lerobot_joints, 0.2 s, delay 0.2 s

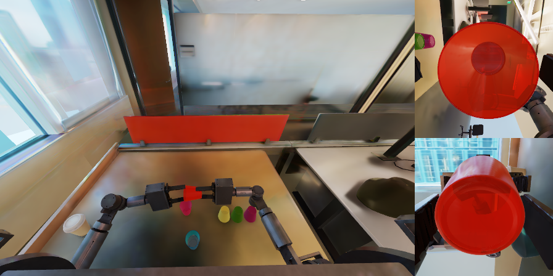R joints 111 -96 -82 -69 72 78 2, 446 36 314, 1 100 -4, 0 -4 -100, 59. L joints 81 91 -88 -99 -72 65 -23, 451 114 306, 18 -98 0, 0 0 100, 96. Torso joints 138. Base. Camera 55 0 933, 82 -1 -58, -2 -100 0
{"right_j1.pos": 111.4, "right_j2.pos": -96.3, "right_j3.pos": -82.1, "right_j4.pos": -69.0, "right_j5.pos": 71.7, "right_j6.pos": 77.6, "right_j7.pos": 1.8, "right_grip.pos": 61, "left_j1.pos": 80.8, "left_j2.pos": 90.8, "left_j3.pos": -87.8, "left_j4.pos": -99.0, "left_j5.pos": -71.8, "left_j6.pos": 64.9, "left_j7.pos": -23.1, "left_grip.pos": 100, "t1.pos": 137.6, "forward.pos": 0.0, "left.pos": 0.0, "turn_left.pos": 0.0}

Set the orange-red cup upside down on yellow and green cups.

{"right_j1.pos": 114.1, "right_j2.pos": -89.8, "right_j3.pos": -84.9, "right_j4.pos": -76.8, "right_j5.pos": 65.1, "right_j6.pos": 85.3, "right_j7.pos": 11.2, "right_grip.pos": 53, "left_j1.pos": 77.7, "left_j2.pos": 85.9, "left_j3.pos": -83.0, "left_j4.pos": -102.0, "left_j5.pos": -61.2, "left_j6.pos": 69.4, "left_j7.pos": -35.0, "left_grip.pos": 100, "t1.pos": 137.7, "forward.pos": 0.0, "left.pos": 0.0, "turn_left.pos": 0.0}
